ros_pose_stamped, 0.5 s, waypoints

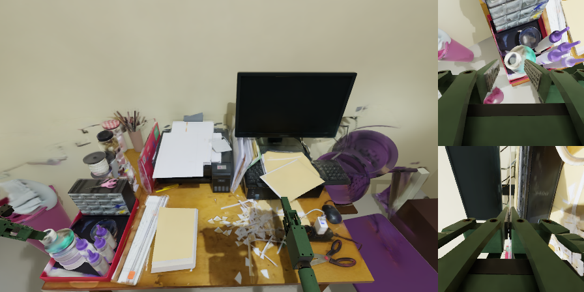R 581 -243 156, 100 0 0, 0 0 -100, 1. L 442 569 196, 33 -11 -94, -31 -95 0, 49. Base. Camera 110 0 802, 78 0 -63, 0 -100 0
right_pose: {position: {x: 0.5809, y: -0.2426, z: 0.1564}, orientation: {x: -0.501, y: 0.500, z: -0.499, w: 0.500}}
right_gripper: {position: 0.0011}
left_pose: {position: {x: 0.4419, y: 0.5692, z: 0.1957}, orientation: {x: 0.972, y: -0.155, z: 0.173, w: 0.028}}
left_gripper: {position: 0.0487}
base: {forward: 0.0000, left: 0.0000, turn_left: 0.000}

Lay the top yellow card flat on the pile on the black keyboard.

right_pose: {position: {x: 0.5909, y: -0.2427, z: 0.1544}, orientation: {x: -0.501, y: 0.500, z: -0.499, w: 0.500}}
right_gripper: {position: 0.0000}
left_pose: {position: {x: 0.4439, y: 0.5672, z: 0.1897}, orientation: {x: 0.972, y: -0.157, z: 0.173, w: 0.028}}
left_gripper: {position: 0.0651}
